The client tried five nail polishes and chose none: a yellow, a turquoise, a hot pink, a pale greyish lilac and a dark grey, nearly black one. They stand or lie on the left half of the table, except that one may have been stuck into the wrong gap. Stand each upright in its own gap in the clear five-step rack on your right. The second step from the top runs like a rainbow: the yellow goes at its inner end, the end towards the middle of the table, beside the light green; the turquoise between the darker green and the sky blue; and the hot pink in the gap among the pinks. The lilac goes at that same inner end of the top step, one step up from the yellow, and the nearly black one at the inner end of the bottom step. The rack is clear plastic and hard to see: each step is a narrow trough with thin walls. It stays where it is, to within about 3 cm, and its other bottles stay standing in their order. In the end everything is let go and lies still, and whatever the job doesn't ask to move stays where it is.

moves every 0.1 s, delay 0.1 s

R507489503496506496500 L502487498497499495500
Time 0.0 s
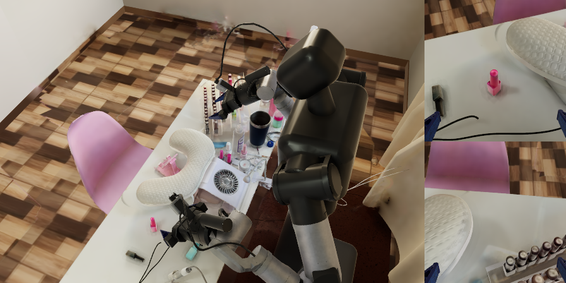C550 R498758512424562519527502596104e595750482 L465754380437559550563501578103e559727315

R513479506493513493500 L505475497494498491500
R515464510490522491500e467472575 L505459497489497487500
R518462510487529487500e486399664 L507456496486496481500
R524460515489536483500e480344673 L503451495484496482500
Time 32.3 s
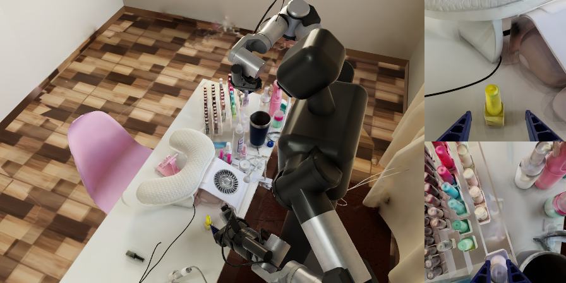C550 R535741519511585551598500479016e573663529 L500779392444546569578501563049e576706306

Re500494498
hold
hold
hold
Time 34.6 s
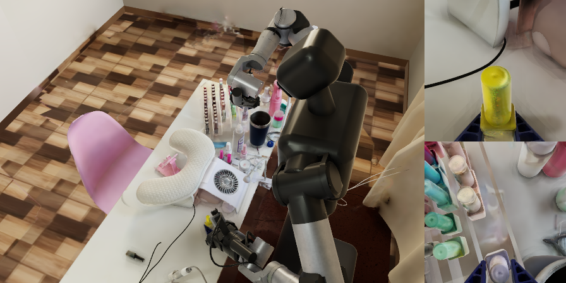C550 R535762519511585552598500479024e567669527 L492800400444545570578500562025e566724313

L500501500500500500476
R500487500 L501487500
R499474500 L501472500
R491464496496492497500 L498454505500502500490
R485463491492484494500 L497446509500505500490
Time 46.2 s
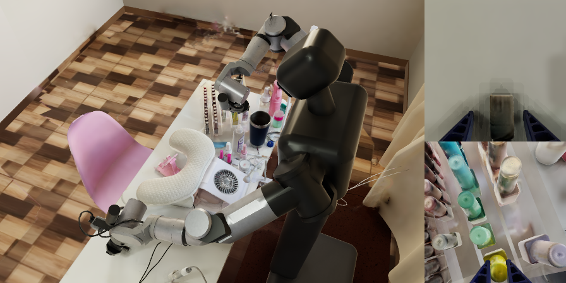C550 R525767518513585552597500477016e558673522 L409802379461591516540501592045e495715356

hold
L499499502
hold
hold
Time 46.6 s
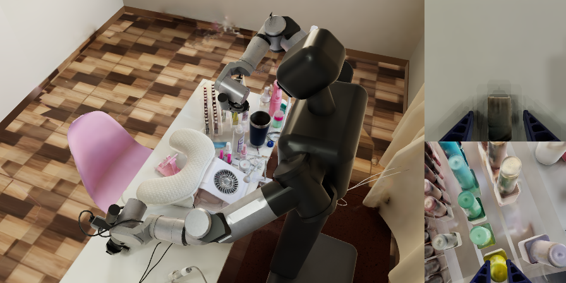C550 R525767518513585552597500477016e558673522 L409802380461591516540501592045e494715356

hold
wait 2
R501502499500500500514 L500500500500500500460
R501502499500500500508 L500501500500500500460
L500501500500500500469
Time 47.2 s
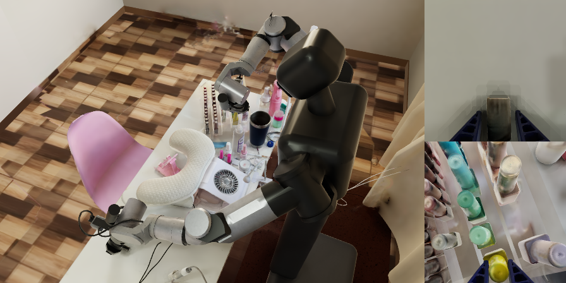C550 R525768518513585552597500476025e558674522 L409802380461591516540501592018e494715356

L501500500500500500482
L501500500500500500482
L501501498500500500482
R500487500 L506488495
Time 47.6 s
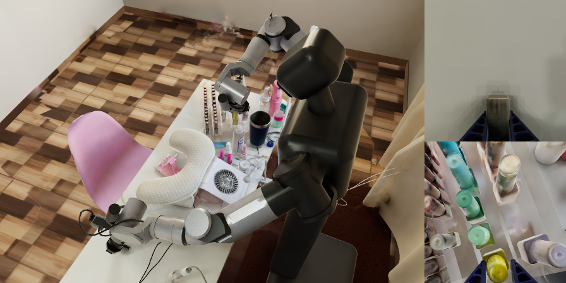C550 R526767517513585552597499477024e558672522 L409801380461591517539500592018e495714352

R500473500 L511475493
R491460495496493500500 L519463499502498499490
R484456488491486499500 L526457505505495498490
R473458480486475499500 L532451511510489497490
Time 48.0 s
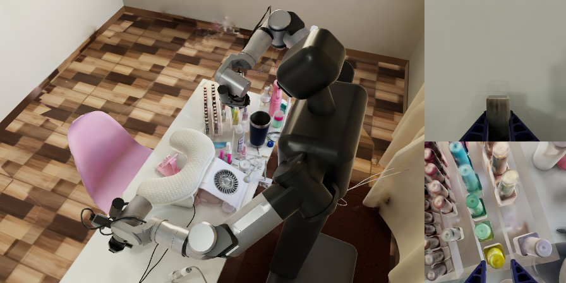C550 R523755515510588547599496487024e561667523 L416789378462591517534496594018e498711340

R466463474482466499500 L538450517514483495490
R463469472481464502500 L539454528518478492490
R464473473483464504500 L538458536520475491490
R467476473485462506506 L535468547520474489490e507510497
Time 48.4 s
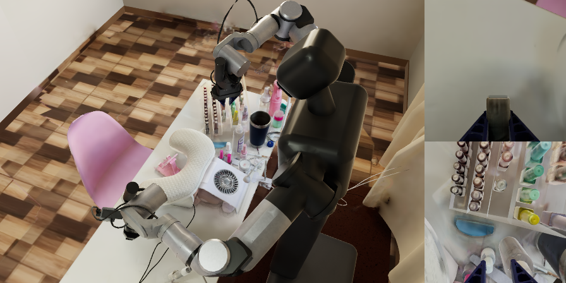C550 R507742501488597519587501549025e567662526 L432769390465589529493467594018e503709330

R468477474486462507506 L532476554520474488490e503519508
R468476475489463510506 L531481559522473486490
R466475474490463512500e503512505 L530481557521472485490
R465474471491464514505e498515503 L530481558521473483490
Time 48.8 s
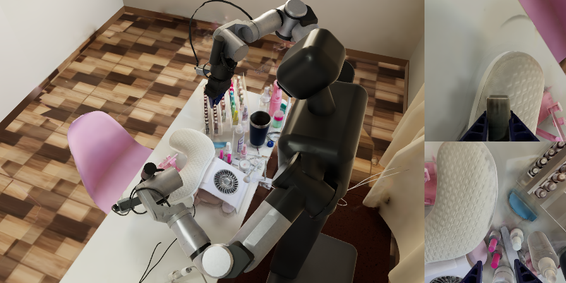C550 R494732489470595492545521587032e568664527 L445762413470586541447449567018e504715334

R463474469492466516500 L529479560521473482490
R470478475495477512500 L528480559520474481490
R478483482497486508500 L529480558519475481490
R488490491498494504500 L529479558518475480490e503527540
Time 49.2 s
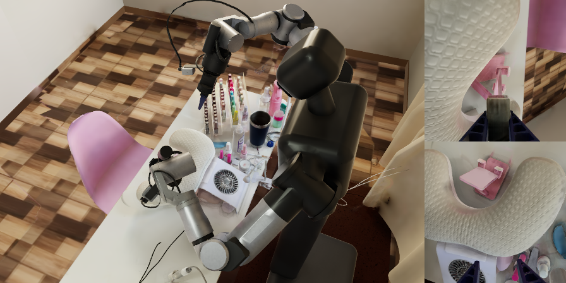C550 R484724480461589476512531594035e567667527 L457754436474580554413456524018e504724347

R496495498 L530479559518477480490e505526545
L530479559517479480490
L530480558514481481490
L530480557512484483490
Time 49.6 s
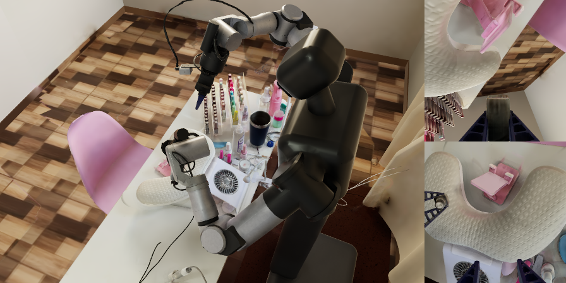C550 R483724479461589475512532594035e566667526 L469747460478574563402483486018e506732364

L529480555511486484490
L522485542508491489490
L516490530505495493490
L507495514502497497490
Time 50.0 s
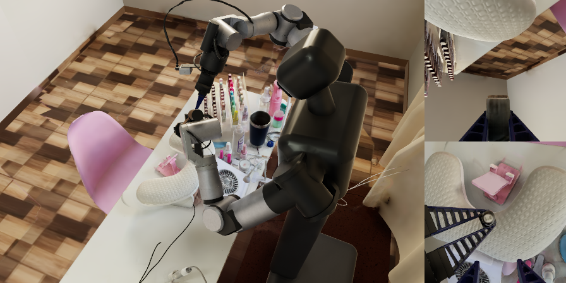C550 R483724479461589475512532594035e566667526 L477742476481571568404500473018e508733376

L504498505
hold
hold
hold
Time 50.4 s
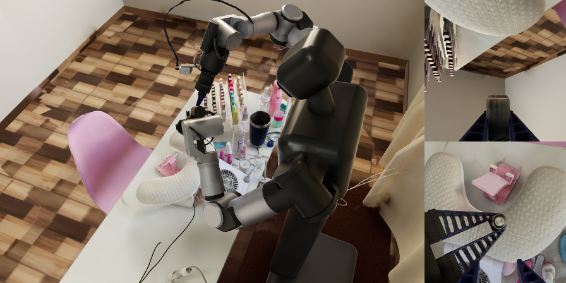C550 R483724479461589475512532594035e566667526 L477742476481571568404500473018e508733378

hold
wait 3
R492508499
R485515498
R483519497500500501500
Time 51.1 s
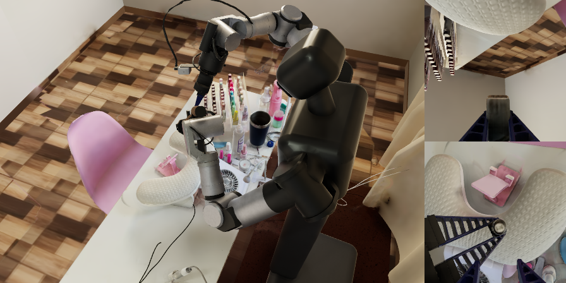C550 R479727479460588475512532594035e563668525 L477741476481571568404500473018e508733378

R483518498
R486516498
R488513498
R493508499500500500494
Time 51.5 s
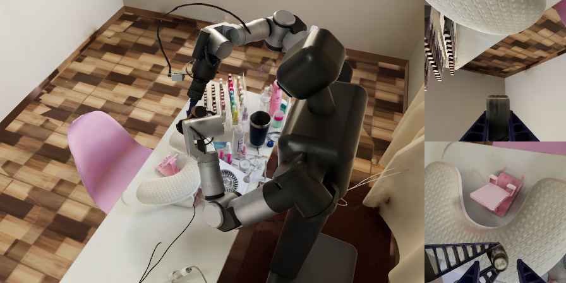C550 R474732478460588475512532594035e560671524 L477741476481571568404500473018e508733378

R497504499500500500494
R499502499501500500487
R499502499501499500487
R500501499500499500487
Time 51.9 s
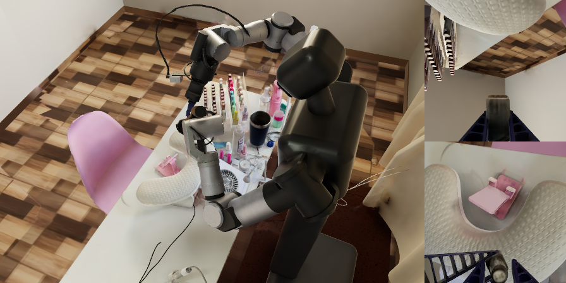C550 R473733478460588475513532594019e559672523 L477741476481571568404500473018e508733378

R500501499500500500489
R500501499500500500491
R500500499500499500492
R500500499500499500495
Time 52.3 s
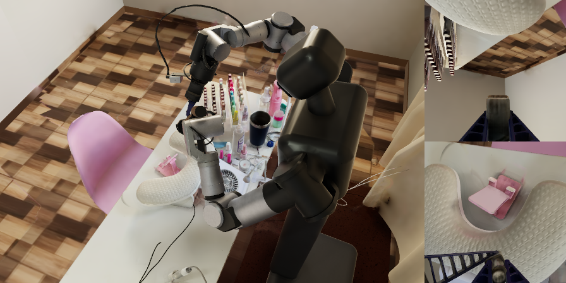C550 R473733478460588475513532594013e559672523 L477741476480571568404500473018e508733378

R500500499500500500495
R500500499500500500504
L500500499500500500532
L500500499500500500532
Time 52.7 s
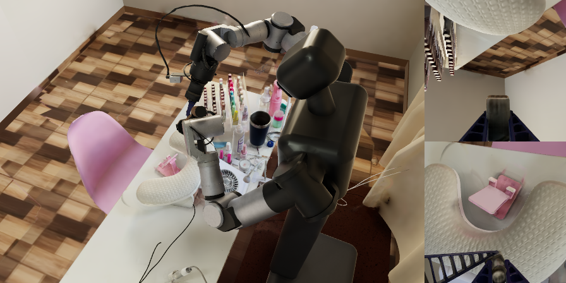C550 R473733478460588475513532594013e559672523 L477741476480571568404500473023e508733378

L500500499500500500526
L500500499500500500507e496497496
R498498513 L503496489e495497487
R496496525 L505492479
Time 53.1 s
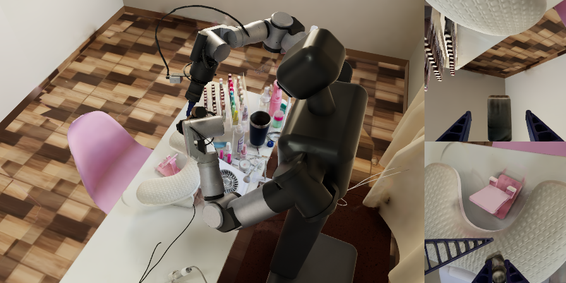C550 R473733479460588475511532594013e559672523 L478741475481570568404500473049e508734375

R505506537501515493500 L509492463
R516517539502527486500 L512492451
R523523537504533484500 L514495445500500500511
R523523533505537484500 L515498444500500500511
